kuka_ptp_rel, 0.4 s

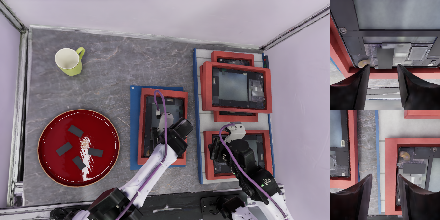R joints 23 71 59 -47 13 19, 270 -214 147, 55 1 -84, 2 -100 0, 39. L joints -47 125 102 -66 -1 -45, 257 -4 50, 2 -1 -100, -3 -100 1, 43. Camera 307 171 900, 13 -23 -96, -1 -97 23

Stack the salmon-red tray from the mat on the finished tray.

R: PTP_REL {A1 11.52, A2 6.63, A3 4.73, A4 -1.21, A5 6.26, A6 11.23}
R: GRIP(39.6)
L: PTP_REL {A1 5.55, A2 -10.30, A3 -14.37, A4 3.43, A5 -0.07, A6 -0.41}
L: GRIP(44.1)
